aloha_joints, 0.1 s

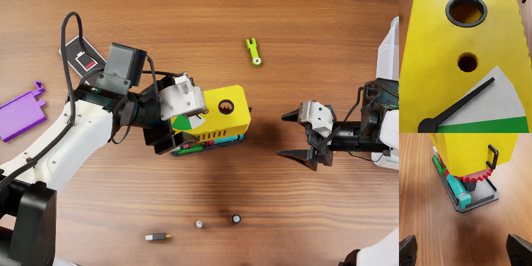R joints -10 103 45 -31 -63 -88, 287 -150 69, 18 87 -46, 98 -21 -2, 71. L joints -19 95 56 -26 38 52, 310 40 106, 13 -69 -71, -98 -20 2, 80. Camera 19 35 906, 31 -2 -95, -1 -100 1
[-0.326, 1.654, 0.973, -0.450, 0.664, 0.906, 0.85, -0.182, 1.793, 0.790, -0.536, -1.093, -1.541, 0.76]

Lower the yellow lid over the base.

[-0.326, 1.654, 0.973, -0.450, 0.664, 0.906, 0.41, -0.182, 1.790, 0.789, -0.537, -1.132, -1.562, 0.75]
